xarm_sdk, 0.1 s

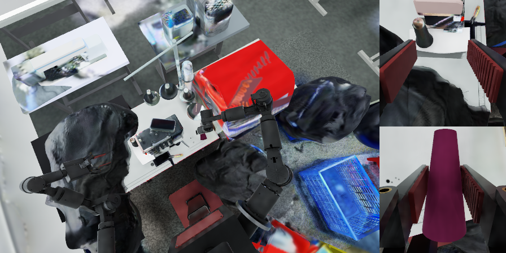R 456 -321 63, 13 -5 -99, -32 -95 0, 34. L 555 286 357, 3 -65 -76, -100 -5 0, 56. Camera 231 -78 1467, 21 -13 -97, -51 -86 0
right.set_servo_cartesian([456.1, -321.3, 63.0, 179.9, -8.1, -18.4])
right.set_gripper_position(341)
left.set_servo_cartesian([554.8, 285.6, 357.4, 179.8, -40.5, -87.1])
left.set_gripper_position(553)

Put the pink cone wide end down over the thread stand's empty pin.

right.set_servo_cartesian([451.7, -318.9, 92.8, 178.9, -16.1, -21.7])
right.set_gripper_position(271)
left.set_servo_cartesian([554.8, 285.5, 357.3, 179.8, -40.5, -87.1])
left.set_gripper_position(564)
